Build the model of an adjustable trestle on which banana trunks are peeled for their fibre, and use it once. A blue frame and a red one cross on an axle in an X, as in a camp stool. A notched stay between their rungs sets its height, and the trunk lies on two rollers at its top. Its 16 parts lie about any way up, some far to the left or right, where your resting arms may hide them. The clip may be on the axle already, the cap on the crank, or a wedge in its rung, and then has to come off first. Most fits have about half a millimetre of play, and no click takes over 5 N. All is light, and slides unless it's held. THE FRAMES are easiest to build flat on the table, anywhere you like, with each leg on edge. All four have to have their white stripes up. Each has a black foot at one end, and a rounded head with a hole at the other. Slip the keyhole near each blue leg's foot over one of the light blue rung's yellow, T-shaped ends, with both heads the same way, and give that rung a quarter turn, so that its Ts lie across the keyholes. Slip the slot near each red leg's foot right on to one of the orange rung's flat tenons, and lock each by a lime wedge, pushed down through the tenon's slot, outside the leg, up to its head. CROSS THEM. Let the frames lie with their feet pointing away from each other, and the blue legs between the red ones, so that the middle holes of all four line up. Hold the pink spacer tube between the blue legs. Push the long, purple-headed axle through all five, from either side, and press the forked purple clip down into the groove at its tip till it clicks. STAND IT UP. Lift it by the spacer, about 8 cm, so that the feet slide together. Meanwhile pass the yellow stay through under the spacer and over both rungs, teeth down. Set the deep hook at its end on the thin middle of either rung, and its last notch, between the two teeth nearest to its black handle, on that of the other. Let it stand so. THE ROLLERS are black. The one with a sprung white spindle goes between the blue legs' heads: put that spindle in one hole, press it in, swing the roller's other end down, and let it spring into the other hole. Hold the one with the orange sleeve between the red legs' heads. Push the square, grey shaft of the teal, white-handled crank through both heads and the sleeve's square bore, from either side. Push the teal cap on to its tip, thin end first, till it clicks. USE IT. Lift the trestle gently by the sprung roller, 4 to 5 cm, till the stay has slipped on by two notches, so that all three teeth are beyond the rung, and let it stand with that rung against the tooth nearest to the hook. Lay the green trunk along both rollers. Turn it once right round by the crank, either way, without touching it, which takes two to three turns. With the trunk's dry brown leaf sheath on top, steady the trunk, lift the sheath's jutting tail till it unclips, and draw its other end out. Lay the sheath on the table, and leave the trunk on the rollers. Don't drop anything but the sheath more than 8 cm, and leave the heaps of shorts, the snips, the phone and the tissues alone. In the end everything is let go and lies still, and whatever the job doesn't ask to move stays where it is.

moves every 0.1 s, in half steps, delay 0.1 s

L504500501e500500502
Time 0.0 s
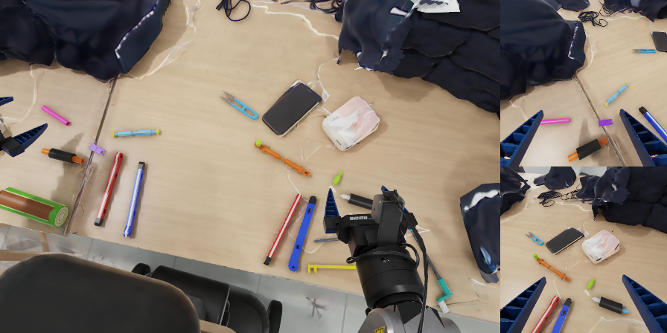C577 R552676279495557582600501505101e530664169 L380680321550560563580496441101e355653217

L519502504497502497500e502502508
L541506507496506491500e502506518
L562508510492508485500e502508528
L578508511490510482500e504508536
L595508511487514480500e504508544
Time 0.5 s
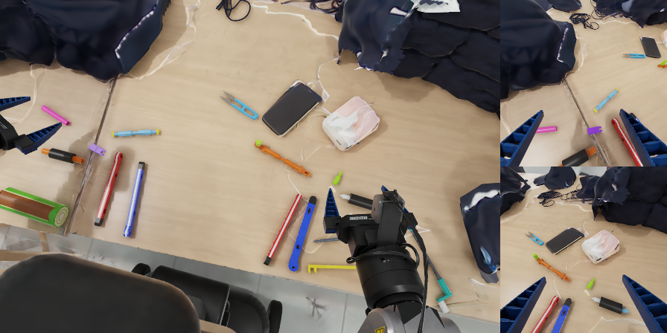C577 R552676279495557582600501505101e530664169 L392682323558558557576485437101e356655222

L609508508483516479500e506508552
L621508501481518480500e510508559
L632506492479522480500e513508563
L638506484475524481500e516504570
L638506474472524486500e517500574
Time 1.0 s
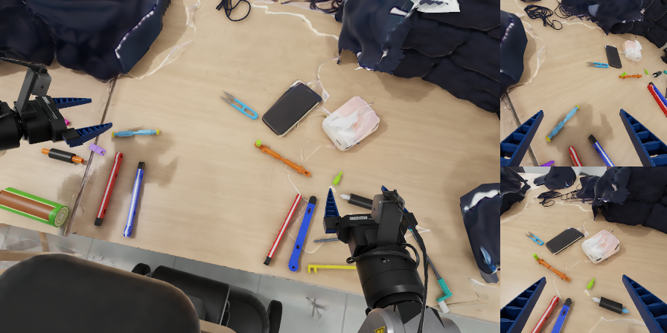C577 R552676279495557582600501505101e530664169 L420684322575554538562461432101e359657234

L635508462469526489500e520496576
L628510452468526493500e522492577
L618514442465526500500e524486579
L606518434464526506500e526482578
L591524432466524512500e528476578
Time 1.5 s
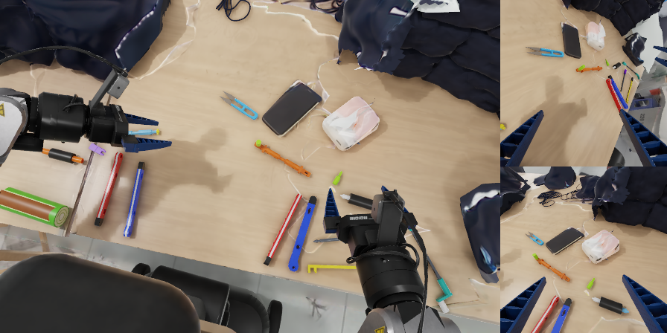C577 R552676279495557582600501505101e530664169 L457687308583555499543434438101e365654255

L572530428467522518500e529472573
L552536431469520526500e531466571
L532540435470516532500e530462569
L513544442473514535500e529456565
L493550450476510538500e528454559
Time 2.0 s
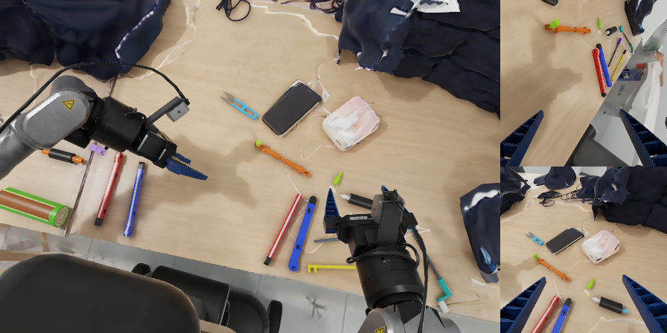C577 R552676279495557582600501505101e530664169 L469696291569566471549428451101e372647271

L475552465479504544500e527452553
L460550477484500547500e525450547
L446546490490496545500e522448542
L437544502492492547500e519446537
L429540514496490546500e520446534
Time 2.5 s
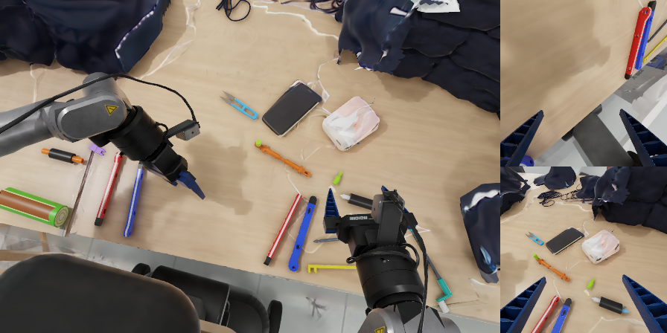C577 R552676279495557582600501505101e530664169 L459709282537583457577448464101e379634284

L425532523500488543500e519448528
L423524530502484543500e516450523
L424518536503484540500e515454519
L427512540506484536500e512456516
L431506539507484531500e507460513
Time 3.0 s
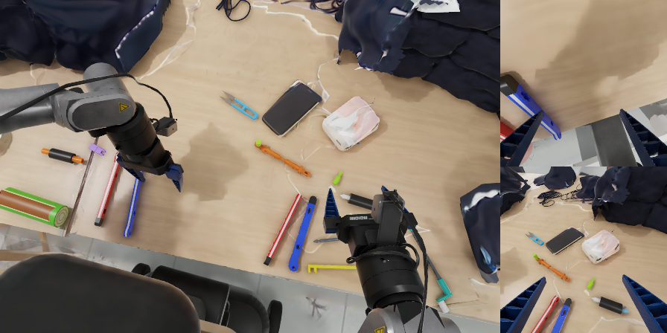C577 R552676279495557582600501505101e530664169 L443715288512591460594477475101e384623290

L437502537506484527500e506464509
L446500533505486523500e506470507
L455498529506488517500e503476505
L468496522505492511500e500482502
L479496515504494507500e500488502
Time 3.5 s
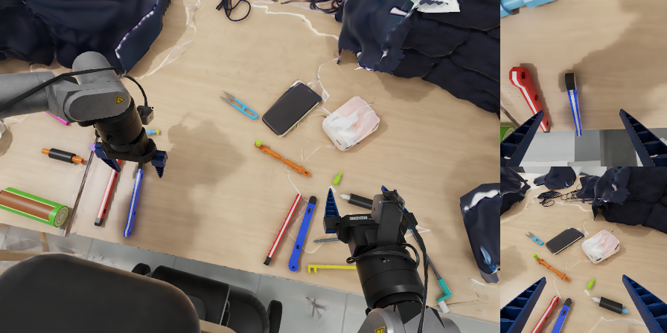C577 R552676279495557582600501505101e530664169 L429716295497594465599497485101e385616292

L492498508e500494500
L495500505
L497500503
hold
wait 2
L499504502500500500460
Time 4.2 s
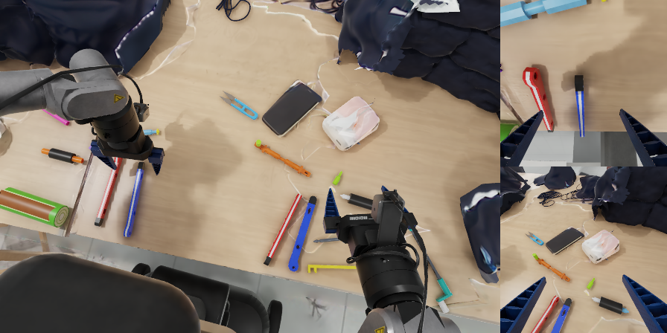C577 R552676279495557582600501505101e530664169 L428715296496594466599500487101e385615292

L499508502500500500460
L498512500500500500460
L501514496500502500463
L503514495498502500475
L503514495498502500490
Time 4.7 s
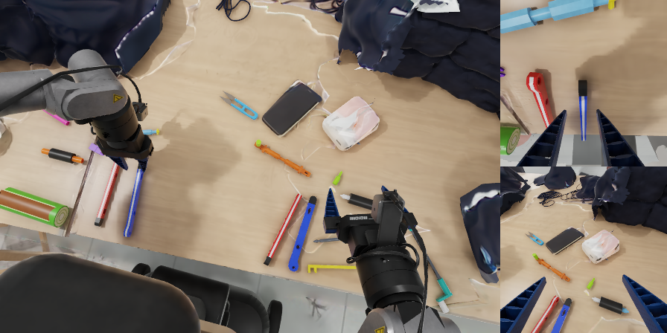C577 R552676279495557582600501505101e530664169 L427718297496594467599500488031e386616292

L503520495e515502505
L503528495e517506504
L503528497
L505530497
L503532495
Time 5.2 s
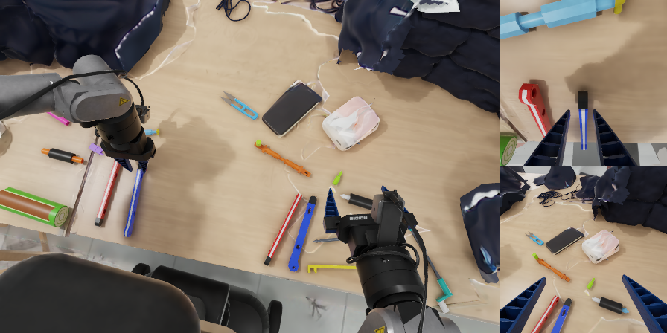C577 R552676279495557582600501505101e530664169 L427723297496594467599500488030e388618292

L503526495
L503514493500500500470
L505504495500500500470
L503500493498502500485
L503500495498502500489
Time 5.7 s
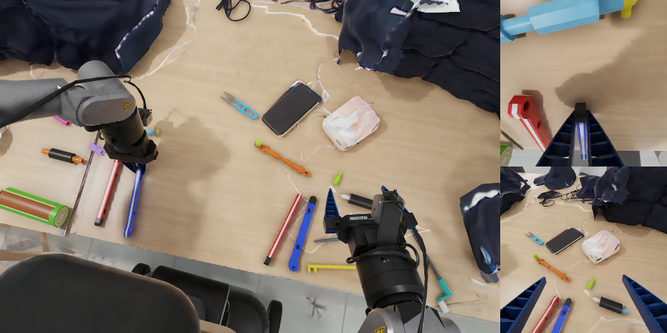C577 R552676279495557582600501505101e530664169 L427727297496594467599500488012e389620292

L503502497500500500489
L505502497500500500489
L503456495
L503410497
L500388510
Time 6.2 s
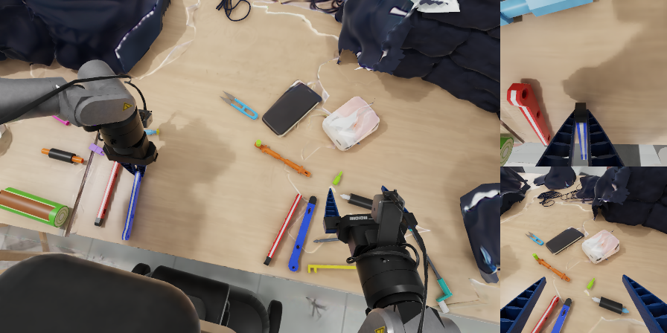C577 R552676279495557582600501505101e530664169 L427721295495594465599501487012e388617292

L500388508
L499434506
L500478508
hold
L499498502
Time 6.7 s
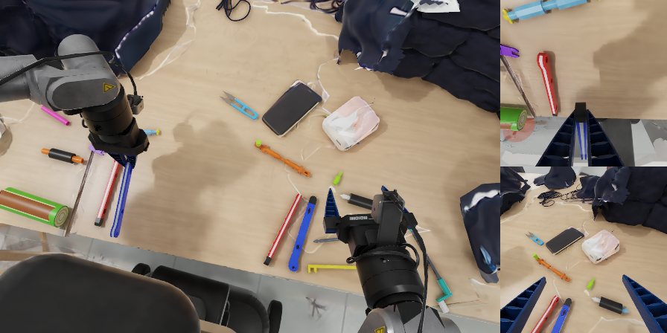C577 R552676279495557582600501505101e530664170 L427704297495594466599501488012e384606292

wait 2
R497498505500498500500e503500503
R485494516503490495500e507504511
R466486532506480492500e514506524
R450478549510470489500e523508538
R434470561512460483500e530508550
R421464566515454478500e534508560
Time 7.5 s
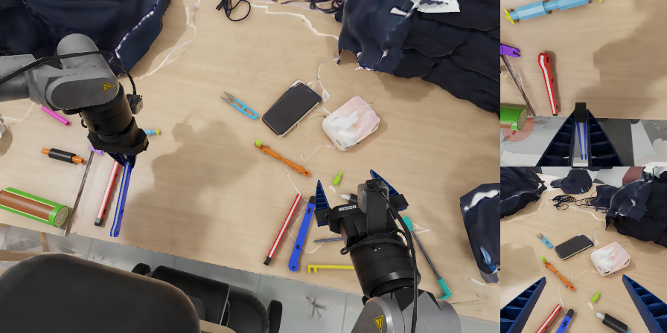C577 R542672288483553583596491526101e534665177 L427704297495594466599501488012e384606292

R409456568521448475500e537504570
R400452566522444472500e538500577
R394448564525442467500e543494587
R390446556528438463500e542488591
R388446547530436460500e541480595
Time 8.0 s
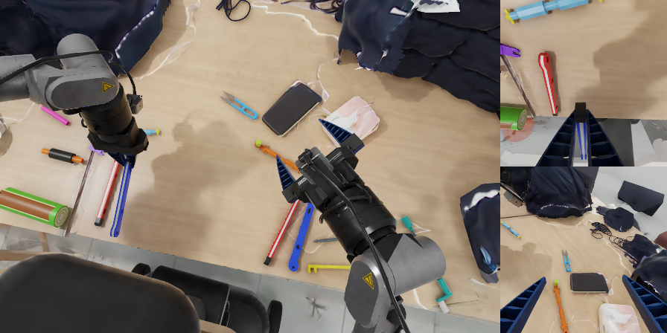C577 R519661302457545578569461561101e543665193 L427704297495594466599501488012e384606292

R391448536531438458500e539472596
R397452526533440455500e536464592
R406460518532440453500e533456589
R415464514532442453500e530450585
R428470508533448455500e526446578
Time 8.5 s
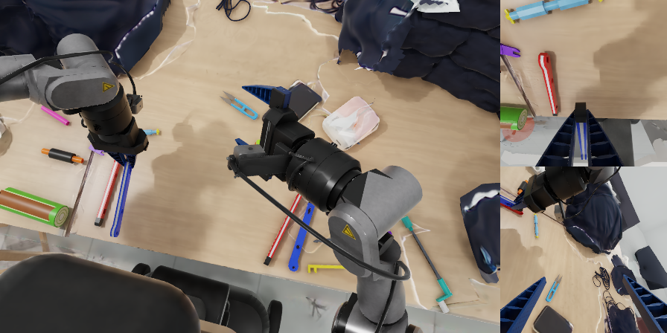C577 R491649309435548559500423563101e552656218 L427704297495594466599501488012e384606292

R439476504531452458500e522446569
R449480502528456461500e518446561
R461484501526460463500e515446554
R471488500523464468500e512450544
R480492501518472473500e509456537
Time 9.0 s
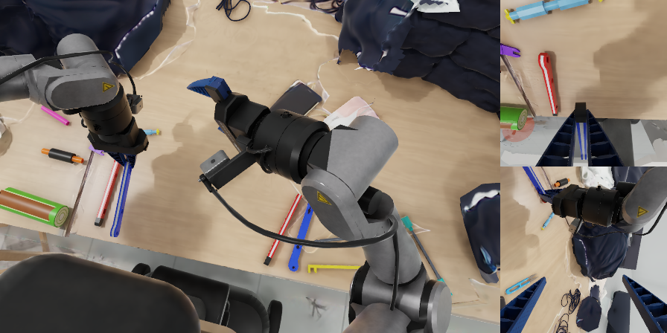C577 R478645309432557545452418532101e557643232 L427704297495594466599501488012e384606292

R488494503513478478500e506462527
R492496502510484483500e505472519
R497496503506492490500e503482512
R500500500e501492504
hold
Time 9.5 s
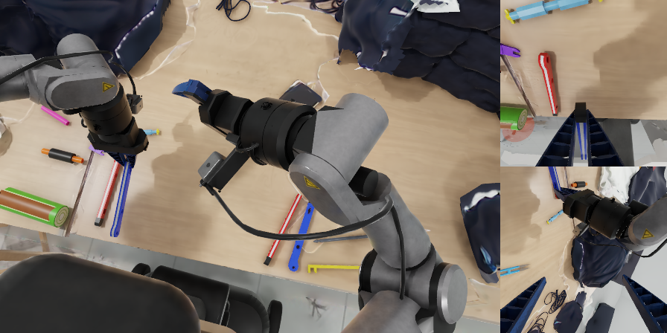C577 R476643310434562542440423519101e558637238 L427704297495594466599501488012e384606292

hold
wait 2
R498504499501498498500e500498502
R492514494506492490500e501494504
R485524489510484481500e500486510
R477536483516476472500e501480514
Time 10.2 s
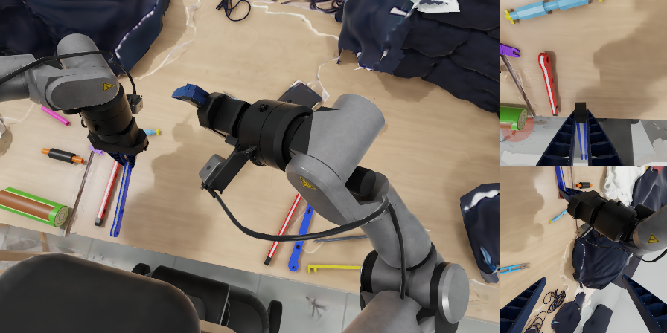C577 R476646309435564541435425514101e558636238 L427704297495594466599501488012e384606292

R477548479520468464500e502474516
R479560472521460458500e502470518
R484570467524456453500e503466520
R493576463526450451500e502464518
R505584458523446448500e502462518
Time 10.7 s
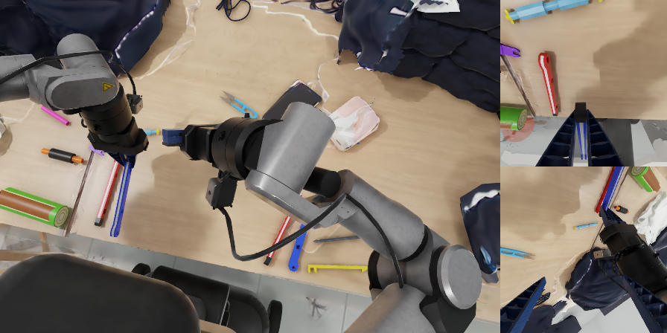C577 R471663301451580534414460470101e559628242 L427704297495594466599501488012e384606292

R519586459522444446500e502458518
R531584456520440446500e503456514
R545582457517440449500e505456511
R556578456513442450500e506458507
R566572458511444452500e504460507
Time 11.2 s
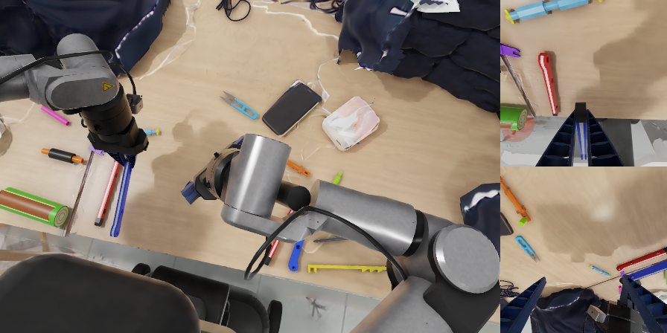C577 R481686290476592529436507424101e560618245 L427704297495594466599501488012e384606292

R569562459508446455500e505460503
R571552463503452460500e505464503
R568542466502456465500e504468501
R563534471501464469500e504472499
R552526476499470478500e504478499
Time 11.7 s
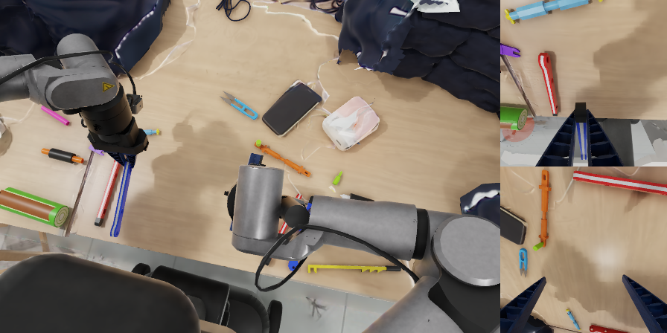C577 R499699281497596527480526406101e561610246 L427704297495594466599501488012e384606292

R537516483498478484500e503482497
R522508491500488490500e500490500
R507502496501494496500e500496500
hold
hold
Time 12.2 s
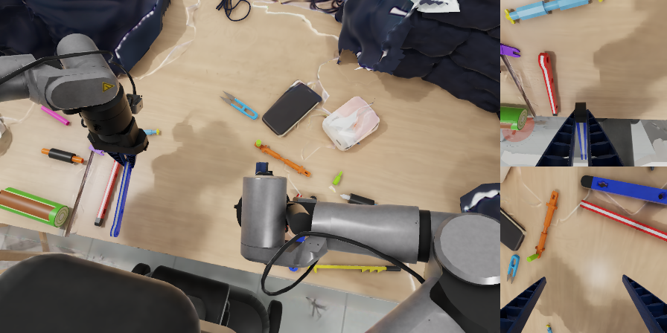C577 R504702279502596526492526404101e561607245 L427704297495594466599501488012e384606292

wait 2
L500500500500504498490e500500500
L502498500499510496490e500500500
L504494499501516496490e500498500
L505492497503526493490e502496500
L509490494502536489490e502496501
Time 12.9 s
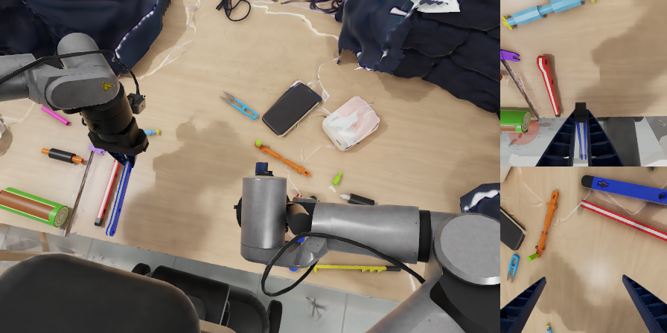C577 R504701279502596526492527404101e561607245 L428703297495594468597497476012e384606292

L509488496501542487490e502496501
L511488495501546487490e504494501
L511486495503552487490e504494501
L515484494503558485490e506494501
L518482496502562483490e507492503
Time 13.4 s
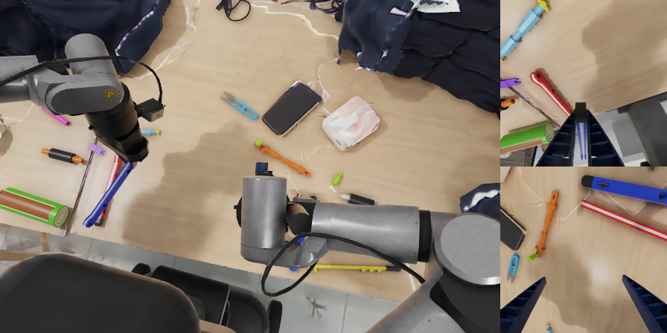C577 R504701279502596526492527404101e561607245 L430700296493596472576487437012e384604292

L516482498503566485490e507492503
L516480498503568485490e509492502
L519480495503570485490e509492502
L520480497503570487490e509494502
L520480497503572487490e509494502
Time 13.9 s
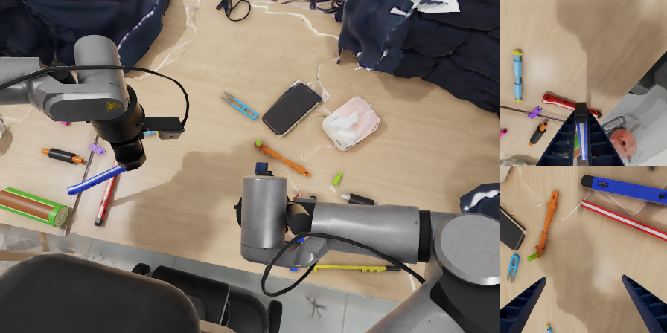C577 R504701279502596526492527404101e561607245 L433695297491598480523483404012e385602293

L524482497504572489490e509492502
L522482499506570490490e511492502
L522480499504568491490e509492502
L520480499504564491490e506494501
L520482499504562493490e506494501
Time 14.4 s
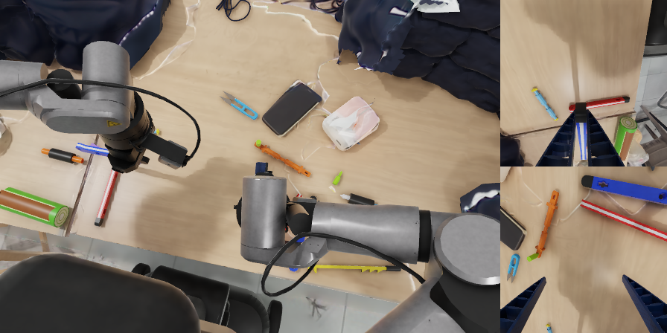C577 R504701279502596526492527404101e561607245 L438689298491599490461488409012e387600293

L518484500505558495490e509494502
L519484502505550497490e509494502
L516486498503544497490e507496503
L516488496503540497490e506498501
L514492497502532500490e506498501
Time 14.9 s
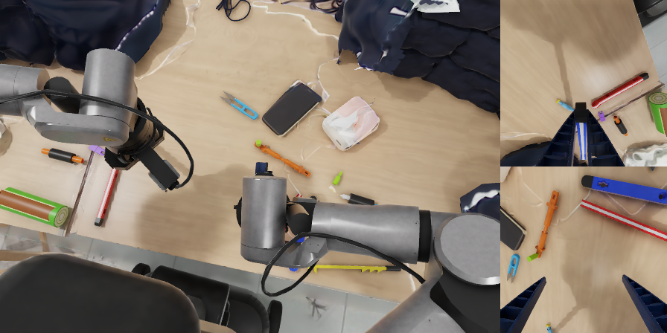C577 R504701279502596526492527404101e561607245 L442685299492600498426493434012e387598293

L510494498502524500490e506498501
L510498498502516500490e504500501
L505500497500508500490e502500501
L505500495
L505502495
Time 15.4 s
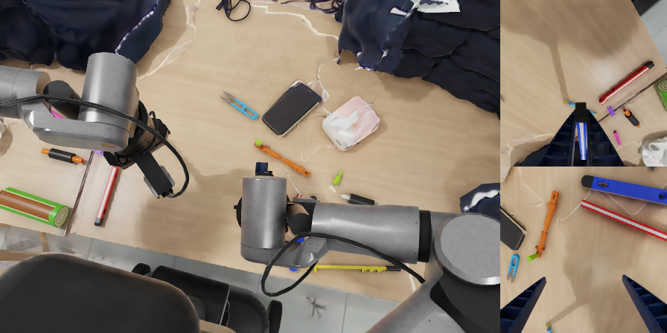C577 R504701279502596526492527404101e561607245 L443684299492600501419494441012e388598293

L505502495
L505502495
hold
hold
L502502500500502500490e500502500
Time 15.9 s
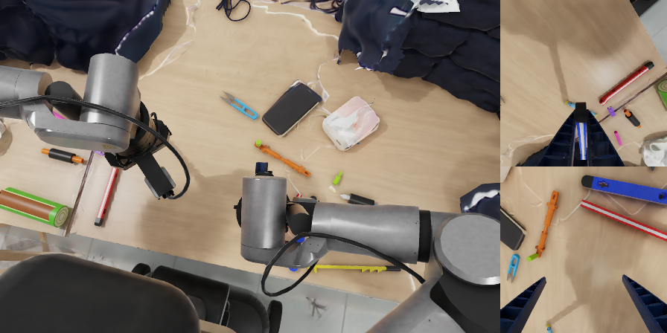C577 R504701279502596526492527404101e561607245 L443684299492600500419493442012e388598293

L502506501500508500490e500504500
L507512503501516498490e502508501
L512520506501524498490e505512503
L513526503502532500490e509516504
L517528504504538499490e511520504
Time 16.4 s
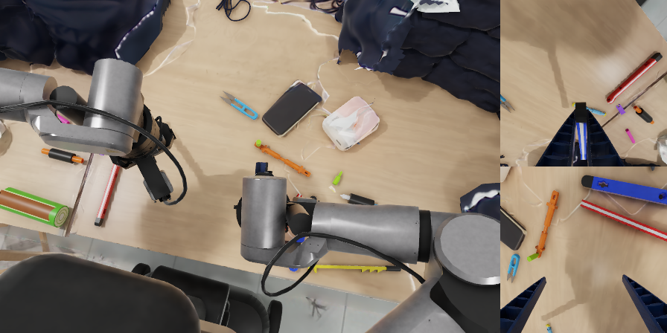C577 R504701279502596526492527404101e561607245 L446688300493600504409495458012e390600294

L521532503504546499490e511524504
L527536500504550499490e513528503
L531538499506554499490e513530503
L536538496506560499490e513530503
L539538493506562499490e515532503
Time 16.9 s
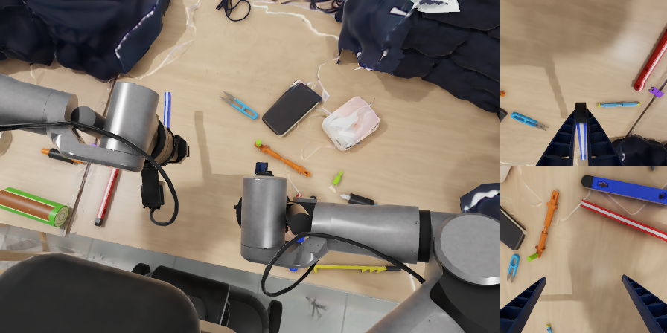C577 R504701279502596526492527404101e561607245 L453696302498599512400497506012e393607295

L543538490508564498490e515534501
L544538486508566498490e514536499
L546538479508568498490e514536499
L550534476510566498490e516536498
L551532472512566497490e518536496
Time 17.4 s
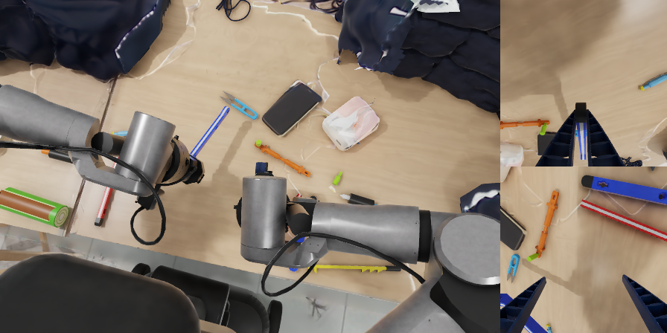C577 R504701279502596526492527404101e561607245 L465704300508598519419496558012e397614295

L552528469512566497490e516536496
L550526466512562499490e515536494
L549522464514558497490e515534494
L549518462514556497490e513532493
L543514463512552497490e511530493
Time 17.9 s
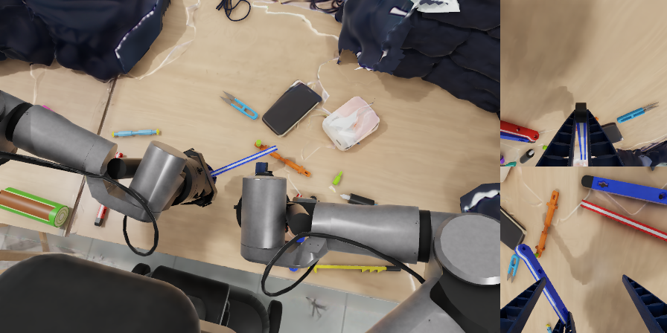C577 R504701279502596526492527404101e561607245 L478710293522595523465486593012e401623293

L541512464511546495490e509526494
L535510467512540497490e509522494
L530508468510534498490e509520494
L525504474507526496490e505516495
L516504480504520499490e503512495
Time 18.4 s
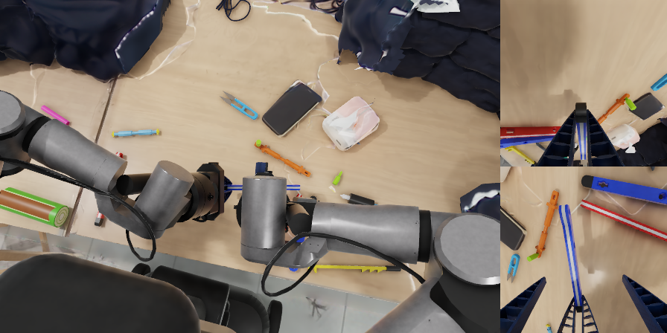C577 R504701279502596526492527404101e561607245 L488712285534591523503475597012e404628292

L509504486502512500490e501508498
L505502495e500504498
hold
hold
hold
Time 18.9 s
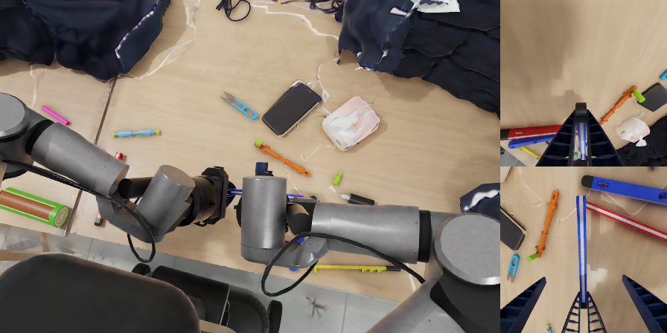C577 R504701279502596526492527404101e561607245 L490712283536591522508474596012e404630291

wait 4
R500504502500502500460
R501508504500502500460
R500512502500500500460
R498514500500500500461
R498516500500500500474
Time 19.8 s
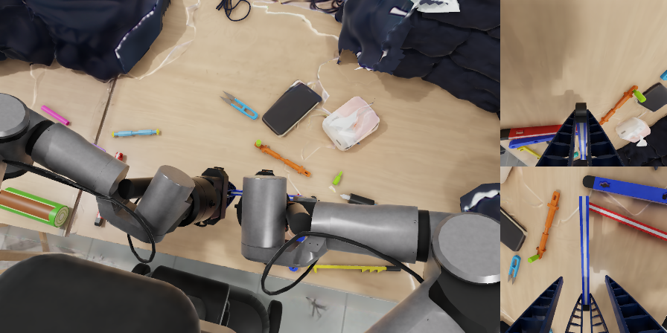C577 R505703280503596527492527404048e561608245 L490712283536591522508474596012e404630291

R498514500500500500489
R498516500
R499516502
R499514502e495500505
R498510500e495498505
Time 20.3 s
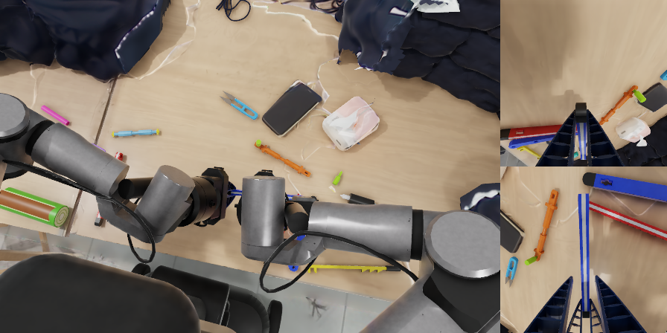C577 R504706280503596527492527404029e561610246 L490712283536591522508474596012e404630291

R499508502
R499508502
R499510502
R498512500
R498512500
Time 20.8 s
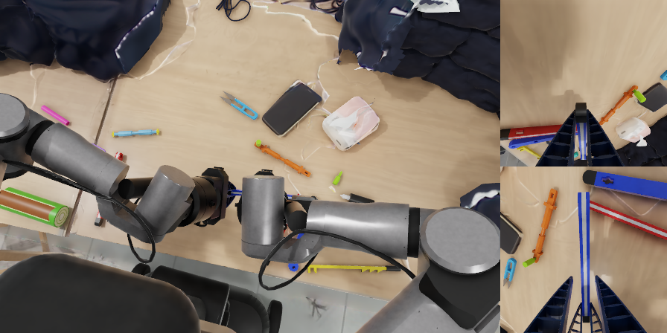C577 R505708281503596528492528404029e560610247 L490712283536591522508474596012e404630291

R498512500
R499512502
R498512500
R498512500
R498512500
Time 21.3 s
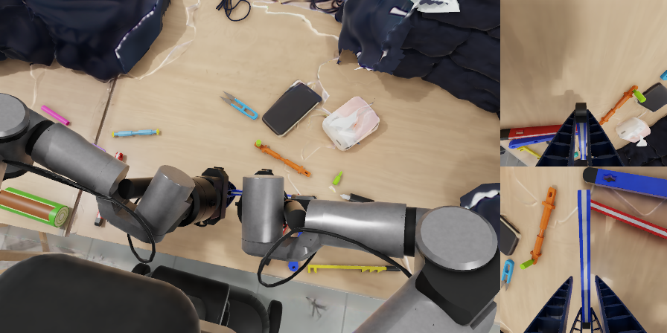C577 R505710282503596528492528404029e559612247 L490712283536591522508474596012e404630291

R500510500
R500506498500502500470
R498504499500502500470
R498502499498500500485
R498502499500500502488
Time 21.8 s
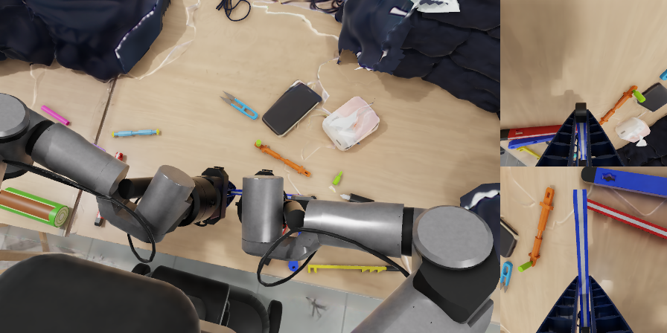C577 R505711282503596527491527404012e559613247 L490712283536591522508474596012e404630291

R498500500500500502488
R498500500500500500488
hold
hold
hold
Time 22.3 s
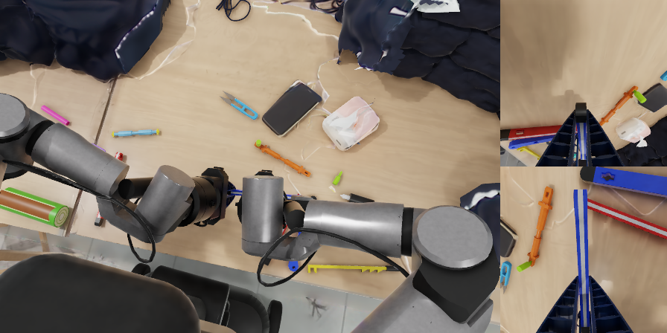C577 R505711281503596527491527404012e559613247 L489712283535591522508474596012e404630291

hold
L500498500500500500516
L500498500500500500516
L500498500500500500512
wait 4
L487464495
L474430485
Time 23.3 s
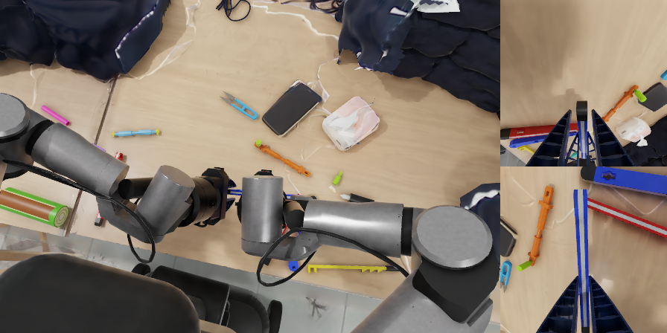C577 R504711282503596527491528404012e559613247 L489710281535591521509475596026e404627292

L483410498
L495408503
L500404508501498498514
L500404508501498498514e500414510
L500442508504500499507e502438508
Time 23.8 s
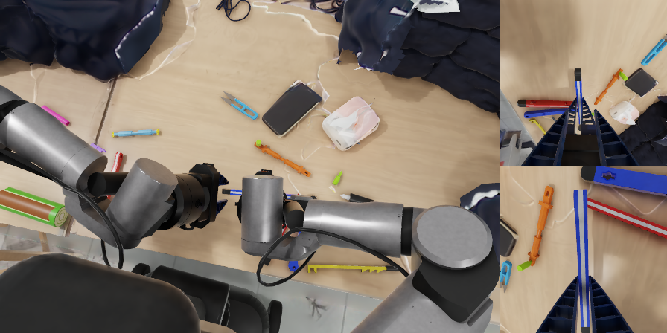C577 R504711282503596527491528404012e559613247 L486686280535591520508476597039e402616295

L500480510
L497500505
L497502505
L497502505
L497502505
L497500505
L499500504
hold
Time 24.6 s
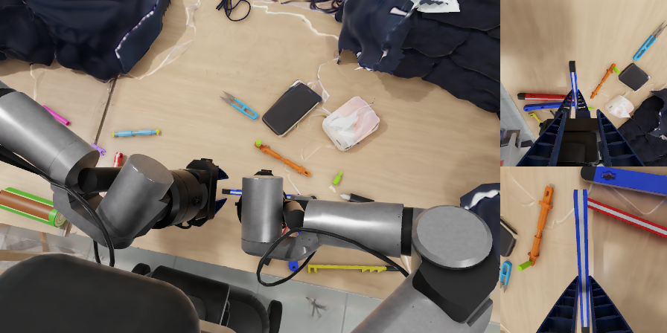C577 R504711282503596527491528404012e559613247 L487684281536591522509473596040e402610295

L497504505496494499500e496504499
L490512511484478500500e485514497
L480526521469456499500e472526496
L472536531454436498500e459538491
L462544538442418499500e445548486
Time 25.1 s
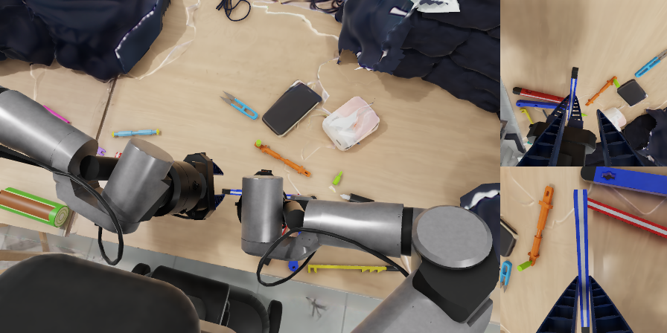C577 R504711282503596527491528404012e559613247 L483689285531594512480494598040e396615294

L452550542434402497500e438554480
L442554544427390496500e428554472
L431554549421378498500e423554462
L422550555419372496500e422550455
L410548564419370494500e420544447
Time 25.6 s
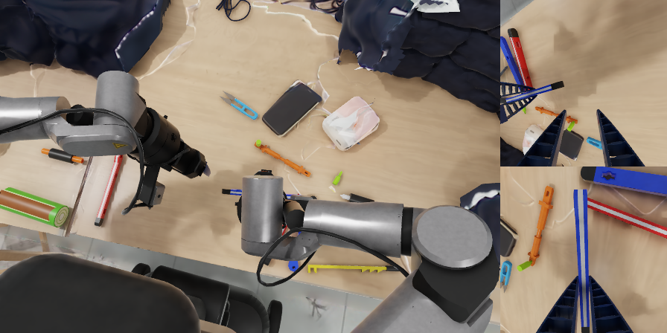C577 R504711282503596527491528404012e559613247 L469700295536592483414540531040e381626288

L395546571421370496500e423538442
L384544576427372494500e429530441
L374540578435378495500e435520441
L365536574443390495500e444512445
L367528566454402494500e454506451
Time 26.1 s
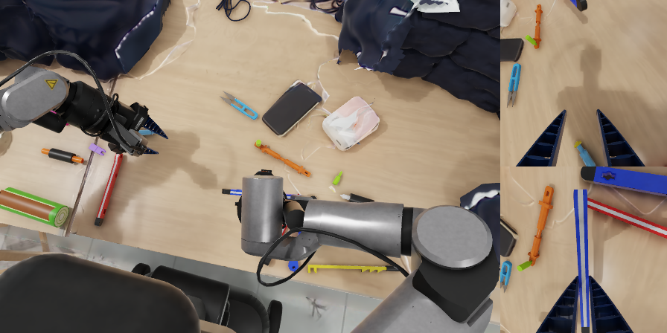C577 R504711282503596527491528404012e559613247 L438711316566574487461519410040e363634273

L379522553464420494500e461502458
L404516539474442496500e474500469
L441510522485466497500e486500483
L478502509496486499500e494500493
L495500503
